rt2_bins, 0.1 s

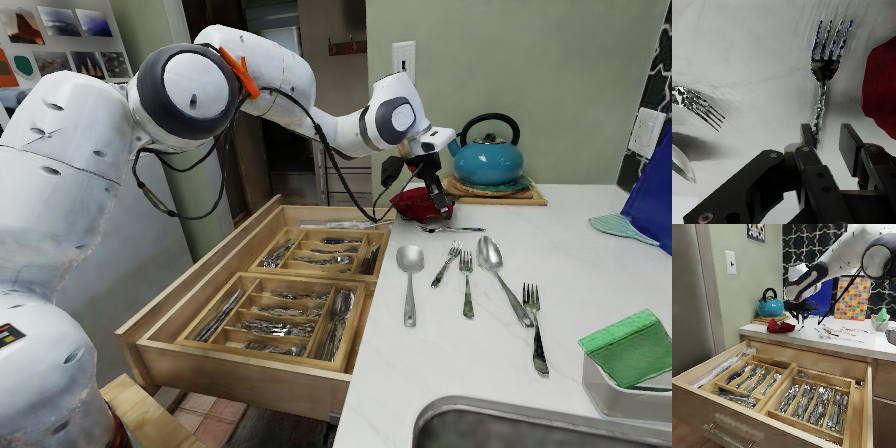R 761 -220 55, 18 -35 -92, 89 46 1, 25. Camera 6 -451 398, 72 55 -43, 57 -82 -8

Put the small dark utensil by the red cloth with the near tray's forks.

0 128 128 128 128 128 128 182
